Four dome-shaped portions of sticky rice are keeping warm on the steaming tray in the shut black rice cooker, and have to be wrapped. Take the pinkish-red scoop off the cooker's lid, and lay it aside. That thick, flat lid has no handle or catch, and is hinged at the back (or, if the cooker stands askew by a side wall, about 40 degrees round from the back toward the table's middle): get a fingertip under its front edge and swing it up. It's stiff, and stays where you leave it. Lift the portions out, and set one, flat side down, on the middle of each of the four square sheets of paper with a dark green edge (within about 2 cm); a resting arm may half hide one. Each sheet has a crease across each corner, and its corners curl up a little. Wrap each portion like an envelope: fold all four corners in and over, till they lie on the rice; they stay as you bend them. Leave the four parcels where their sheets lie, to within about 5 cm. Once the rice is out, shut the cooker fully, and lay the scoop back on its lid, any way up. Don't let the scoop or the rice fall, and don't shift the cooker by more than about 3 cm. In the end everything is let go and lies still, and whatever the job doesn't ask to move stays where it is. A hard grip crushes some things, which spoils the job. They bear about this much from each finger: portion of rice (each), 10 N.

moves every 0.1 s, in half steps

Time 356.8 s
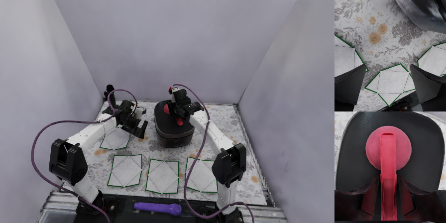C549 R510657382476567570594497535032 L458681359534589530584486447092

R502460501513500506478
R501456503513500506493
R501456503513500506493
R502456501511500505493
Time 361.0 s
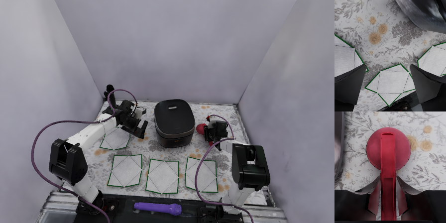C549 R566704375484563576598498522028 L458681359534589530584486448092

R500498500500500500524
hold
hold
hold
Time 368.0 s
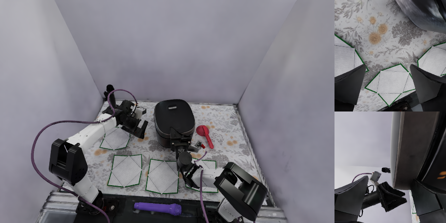C549 R511658352497496600505600504085 L458681359534589530584486448092

R502366501524498532509
R503346499531496536500
R502316497541488543500
R503292495549482546500
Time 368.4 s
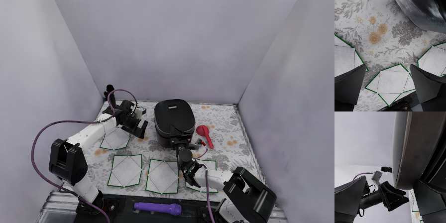C549 R510654352495498600507600502092 L458681359534589530584486448092

R507272493557476547500
R510256490563472549500
R506260487568472532500
R500270486569472516500
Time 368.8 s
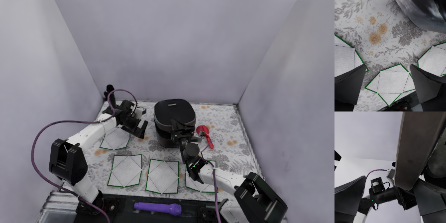C549 R510640354484489598502599512093 L458681359534589530584486448092

R491282489573474482500
R484292491576476453500
R477318508579478435500
R474346523577482427500
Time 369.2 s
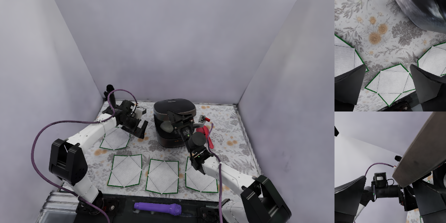C549 R506627358465479591524592530093 L458681359534589530584486448092

R478368538578488423500
R481386555576496421500
R485412575570506417500
R488438591563516412500
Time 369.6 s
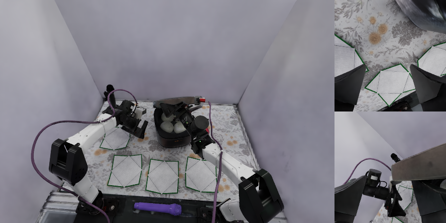C549 R501617366448474581552566554093 L458681359534589530584486448092

R481468601550520410500
R475496607535524410500
R476524605511518425500
R477546603488510436500
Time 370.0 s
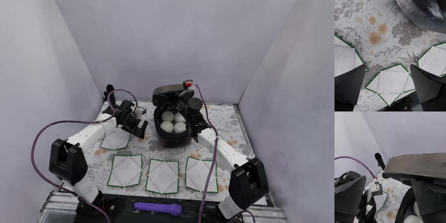C549 R495613379444483581573534559092 L458681359534589530584486448092

R480556598470504452500
R481562594459500462500
R482554585462498471500
R482548575467498477500
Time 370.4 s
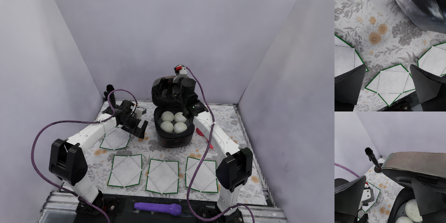C549 R491611392442501582578530555092 L458681359534589530584486448092

R484518562485500487500
R484486552499500497500
R487490537
R489494526506500502500
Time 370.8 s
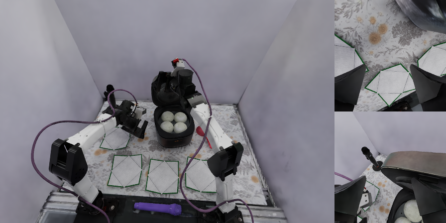C549 R490610397443508581579531553092 L458681359534589530584486448092

R491494520509500501500
R490494518510500502500
R490496518510500502500
R490496518510500502500
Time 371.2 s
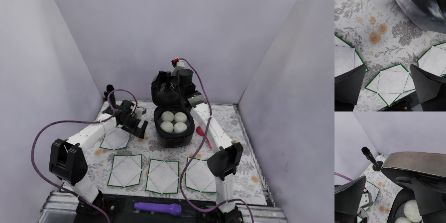C549 R490609397443508581579531553092 L458681359534589530584486448092

R490496518509500501500
R490496518508500503500
R493496514508500503500
R495496507
